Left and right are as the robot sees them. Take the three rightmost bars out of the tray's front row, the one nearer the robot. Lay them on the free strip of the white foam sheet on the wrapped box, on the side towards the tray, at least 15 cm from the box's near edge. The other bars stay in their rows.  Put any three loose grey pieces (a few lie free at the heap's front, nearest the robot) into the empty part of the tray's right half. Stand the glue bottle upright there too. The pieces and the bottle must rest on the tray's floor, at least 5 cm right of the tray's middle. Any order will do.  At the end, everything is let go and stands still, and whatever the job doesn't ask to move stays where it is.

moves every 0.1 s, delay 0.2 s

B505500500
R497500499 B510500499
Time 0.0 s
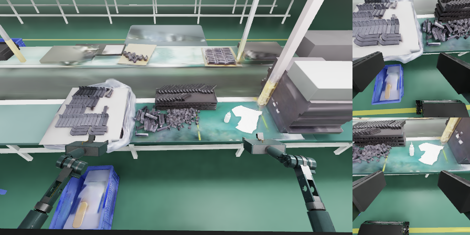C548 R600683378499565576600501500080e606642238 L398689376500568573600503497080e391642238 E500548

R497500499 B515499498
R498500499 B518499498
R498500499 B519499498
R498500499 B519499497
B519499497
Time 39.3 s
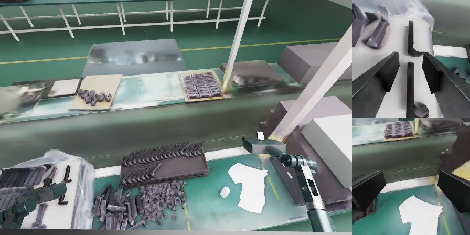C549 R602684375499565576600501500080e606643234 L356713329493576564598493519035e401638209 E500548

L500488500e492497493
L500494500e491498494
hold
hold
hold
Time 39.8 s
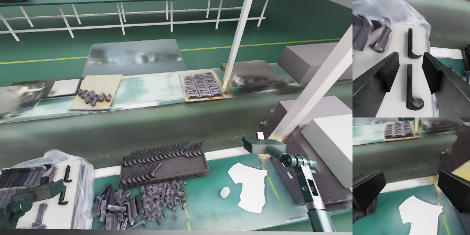C549 R602684375499565576600501500080e606643234 L356709329493577564598493520035e400638207 E500548

L506501505501501499500e499501502
L523501518501505497500e496503508
L546501534502509495500e492506516
L568499549503513494500e489508524
L587497554503518493500e487509531
L601492554503521493500e485509537
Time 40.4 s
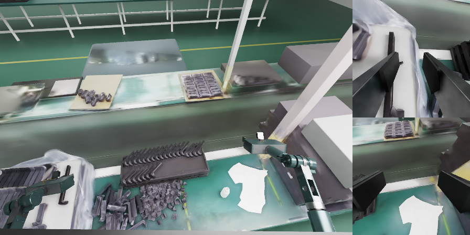C549 R602684375499565576600501500080e606643234 L375710341506575566599486507035e397639214 E500548

L609490546502523494500e484507541
L613488535502525496500e484505544
L610489522501526498500e485503545
L603491509500525500500e486500545
L591494497500524502500e487498542
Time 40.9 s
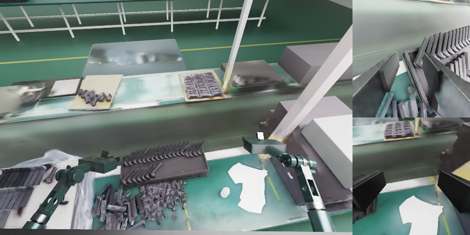C549 R602684375499565576600501500080e606643234 L433705360541571557591477465035e390642234 E500548

L576499488500522503500e488496538
L559503484500519504500e490495533
L542504483500515505500e493495527
L529504486500511504500e495496520
L515503492500506502500e497497512
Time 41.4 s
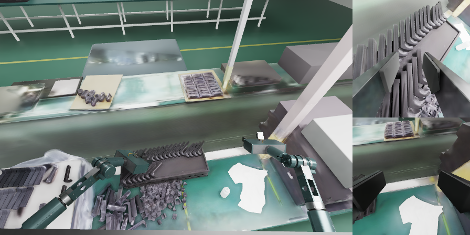C549 R602684375499565576600501500080e606643234 L468705355555574540574480436035e385641251 E500548

L505502497e499499505
hold
hold
hold
hold
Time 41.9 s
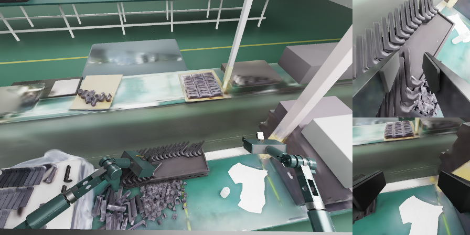C549 R602684375499565576600501500080e606643234 L474706351555575536569482430035e384640256 E500548

L501502501
L503504502
L503504503
L503504503
L503503502500501500500
L503503502
L502503502
